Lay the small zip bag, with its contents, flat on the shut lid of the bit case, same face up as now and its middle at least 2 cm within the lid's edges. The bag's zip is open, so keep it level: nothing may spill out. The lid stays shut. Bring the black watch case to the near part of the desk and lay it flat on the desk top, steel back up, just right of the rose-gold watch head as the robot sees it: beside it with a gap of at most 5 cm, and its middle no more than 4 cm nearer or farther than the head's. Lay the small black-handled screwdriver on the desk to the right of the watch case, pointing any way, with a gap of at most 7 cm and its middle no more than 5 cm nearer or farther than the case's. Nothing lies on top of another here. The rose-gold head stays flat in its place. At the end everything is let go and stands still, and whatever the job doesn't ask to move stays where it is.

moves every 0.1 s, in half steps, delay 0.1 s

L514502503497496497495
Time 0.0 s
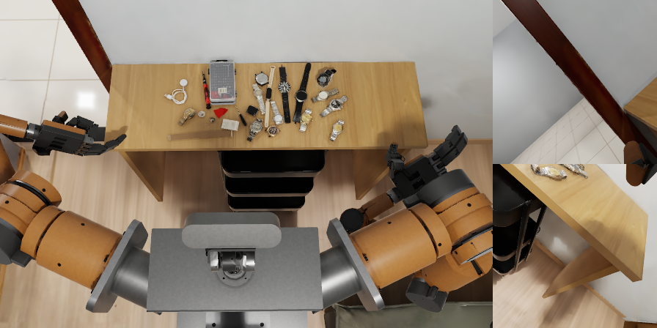C571 R633813372500564577400499501150e636803281 L364810397496534594600500504151e326795319

L530504507494492494495
L565510513490484487489e517512488
L594514518486476483490e532522487
L612520516483472480486
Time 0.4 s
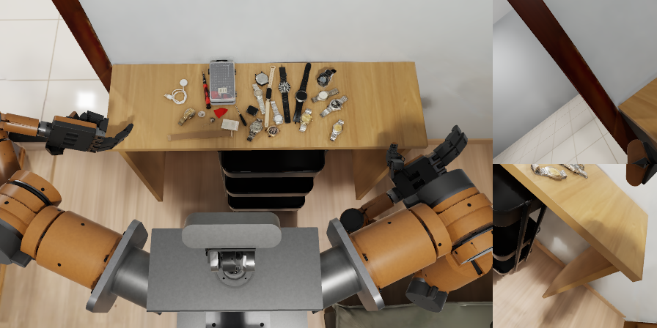C571 R633813372500564577400499501150e636803281 L374812399489541591599494515136e331798318

L625518521481468476487
L630518515480468475486
L630520512481468476486
L627522509481468476487
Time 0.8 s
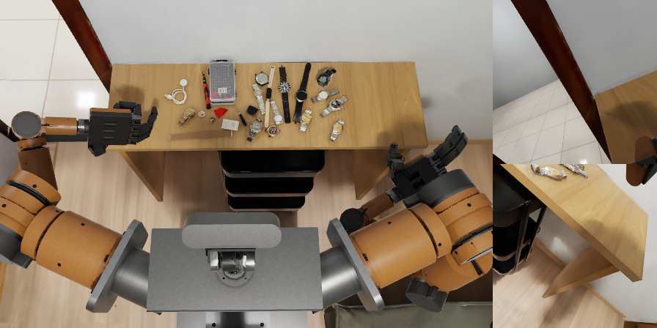C571 R633813372500564577400499501150e636803281 L397817403477555580591484538109e346805316

L630524506480466475488
L629524499475460471500
L627526495470454465500
L627528492468452464500
